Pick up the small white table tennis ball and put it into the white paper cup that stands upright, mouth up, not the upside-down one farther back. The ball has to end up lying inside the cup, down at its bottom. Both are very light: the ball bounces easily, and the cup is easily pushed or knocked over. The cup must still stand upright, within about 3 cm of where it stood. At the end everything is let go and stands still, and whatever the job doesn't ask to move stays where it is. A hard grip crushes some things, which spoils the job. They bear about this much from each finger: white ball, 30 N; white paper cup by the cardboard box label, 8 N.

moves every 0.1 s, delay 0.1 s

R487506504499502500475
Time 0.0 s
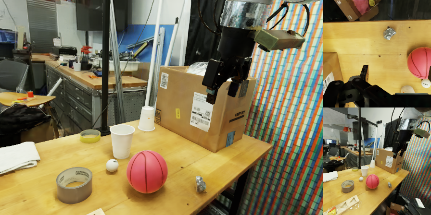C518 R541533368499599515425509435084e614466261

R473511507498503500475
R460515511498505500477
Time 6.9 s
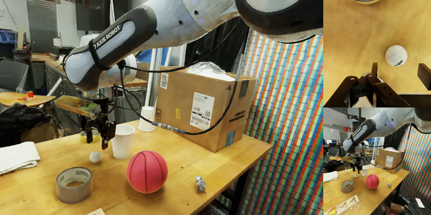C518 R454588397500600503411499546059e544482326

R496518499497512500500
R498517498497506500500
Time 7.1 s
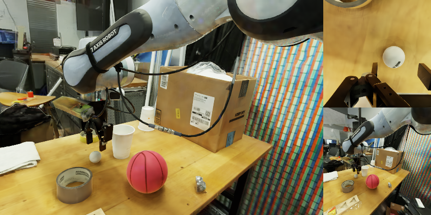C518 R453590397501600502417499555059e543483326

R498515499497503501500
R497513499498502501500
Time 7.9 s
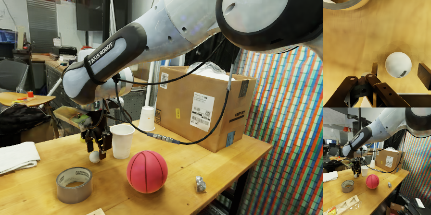C518 R454597397502600501418501558059e541487328

R497505499
R497503499
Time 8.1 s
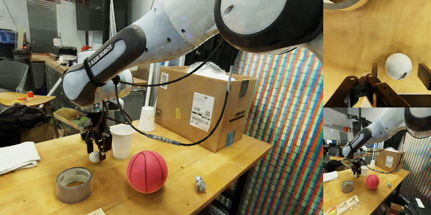C518 R454599397502600501418501558059e540487328

R497501499
R497500499
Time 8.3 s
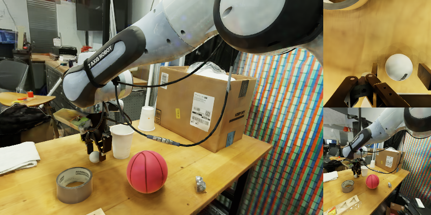C518 R454599397502600501418501558059e540487328

R497500499
R498500500
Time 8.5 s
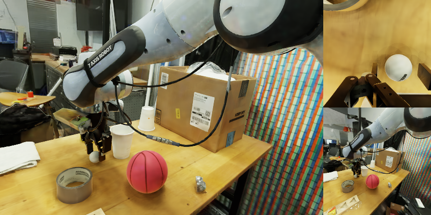C518 R453599397502600500419501558059e540487328

hold
hold
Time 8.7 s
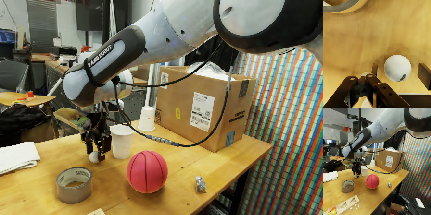C518 R453599397501600500420501559059e540487328

hold
hold
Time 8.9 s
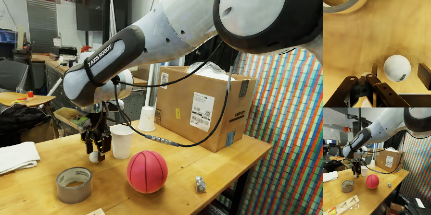C518 R453599397500600500420501560059e540487328

R500500500500498500480
R500500500500498500480
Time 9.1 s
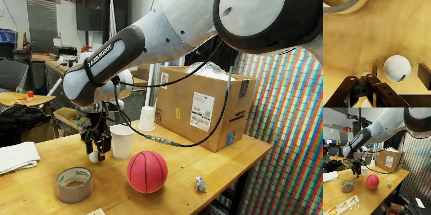C518 R453599397500600500420501559058e540487328

R500500500500499500482
R500500500500500500493
